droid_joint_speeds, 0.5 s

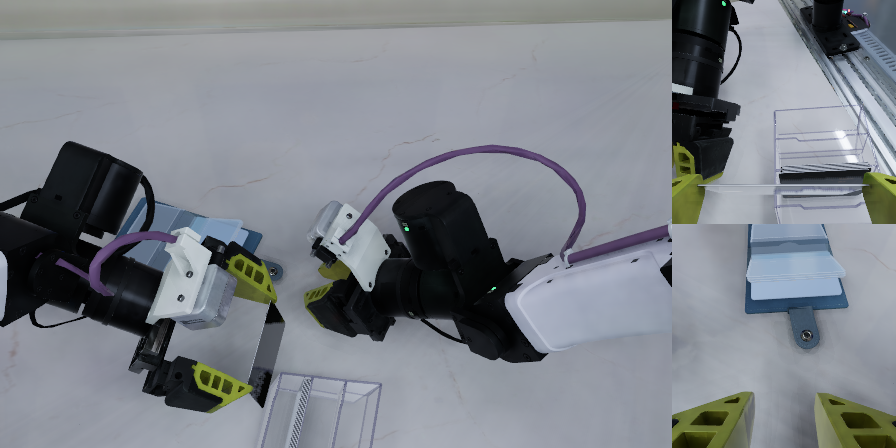R joints 39 97 36 26 -20 -13, 284 1 57, 37 75 -55, 90 -44 0, 32. L joints -25 77 42 -29 61 66, 178 61 145, -18 -87 -45, -97 24 -7, 85. Camera -98 -5 710, 58 -2 -82, -3 -100 0

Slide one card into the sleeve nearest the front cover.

[0.00, 0.00, 0.00, 0.00, 0.00, 0.00, 0.67, -0.05, 0.32, 0.65, -0.57, -0.70, 0.22, 0.14]
